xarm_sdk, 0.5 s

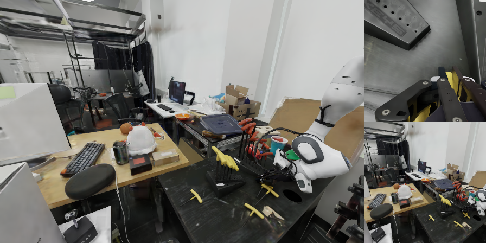R 483 -158 17, 70 14 -70, 20 -98 0, 13. Camera 329 530 569, 71 -61 -36, -65 -76 1
arm.set_servo_cartesian([483.2, -157.5, 16.7, 179.8, -45.4, 11.7])
arm.set_gripper_position(127)

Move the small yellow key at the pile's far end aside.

arm.set_servo_cartesian([483.2, -156.8, 19.8, 179.8, -45.7, 11.4])
arm.set_gripper_position(0)
